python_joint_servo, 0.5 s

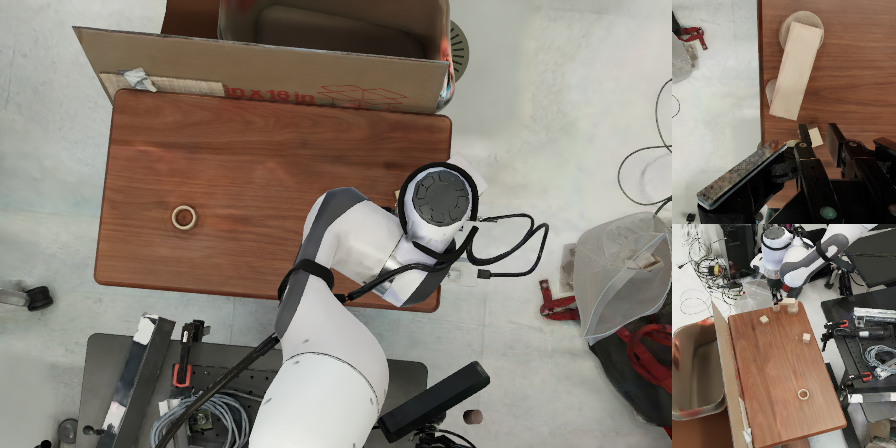R joints -11 23 -10 -115 6 140 -29, 571 -213 115, 2 0 -100, -8 100 -1, 21. Camera 420 -106 1411, 10 1 -99, 13 -99 0
arm.servo_j([-0.195, 0.404, -0.171, -2.014, 0.097, 2.449, -0.499])
arm.gripper.move(0.021)

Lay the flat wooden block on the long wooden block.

arm.servo_j([-0.222, 0.528, -0.115, -1.882, 0.082, 2.433, -0.687])
arm.gripper.move(0.053)
